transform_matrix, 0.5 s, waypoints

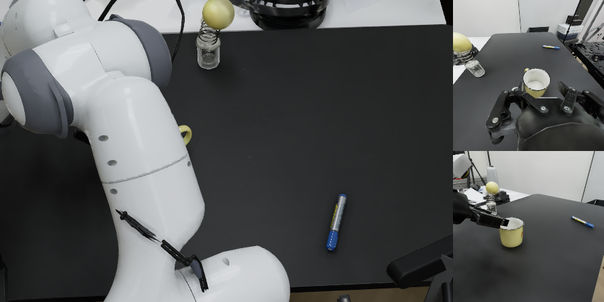R 531 131 124, -5 -87 -50, -100 5 0, 89. Camera -409 -29 1241, 61 -2 -79, -3 -100 0
matrix: -0.028 -0.999 -0.046 0.531 -0.495 0.054 -0.867 0.131 0.868 -0.002 -0.496 0.124; gripper: 0.089

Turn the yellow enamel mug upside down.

matrix: -0.009 -0.999 -0.051 0.534 -0.237 0.051 -0.970 0.128 0.971 0.003 -0.237 0.061
